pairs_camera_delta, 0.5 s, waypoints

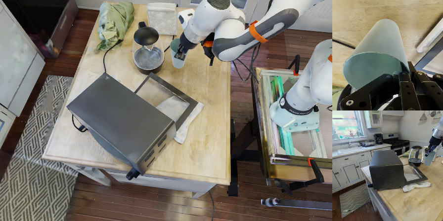R 50 -244 977, -32 25 91, -23 91 -33, 5. Camera 931, -1 -46 -89

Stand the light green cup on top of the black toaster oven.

position x=-53 y=+54 z=-173 rotation rx=-0.1 ry=-4.0 rz=-7.3 grip=-5
